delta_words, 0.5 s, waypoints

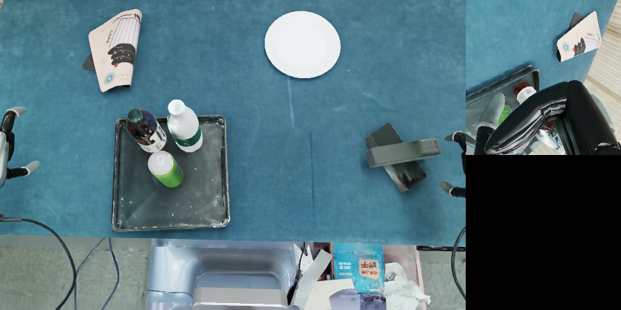R 412 665 161, -55 76 35, 1 -42 91, 77, tips -38 84 125, -47 148 134, -49 80 93, -60 80 76, -71 82 58. L -416 673 213, 43 72 55, -2 -60 80, 99, tips 21 64 142, 33 153 149, 41 67 105, 50 71 82, 66 73 70. Camera 866, -1 97 26, 100 1 0

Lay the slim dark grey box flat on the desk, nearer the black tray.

R left 11 down 96 away 62 tipnear 22 ccw 4 tipright 25 close 3
